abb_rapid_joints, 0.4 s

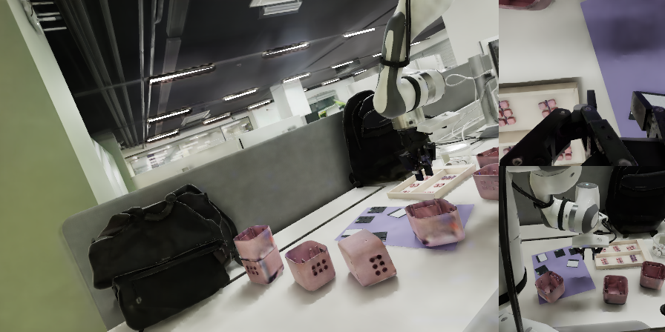R joints -17 18 2 -134 4 154 -19, 504 -132 111, 2 2 -100, 0 100 2, 36. Camera -83 600 399, 95 -30 -7, -31 -88 -36
MoveAbsJ [-16.9,18.0,2.2,-134.1,4.2,153.5,-18.8], vmax, fine, tool0;
g_MoveTo 35.9;

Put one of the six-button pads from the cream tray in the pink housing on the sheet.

MoveAbsJ [-20.1,29.5,2.1,-120.1,0.9,150.2,-30.2], vmax, fine, tool0;
g_MoveTo 36.0;
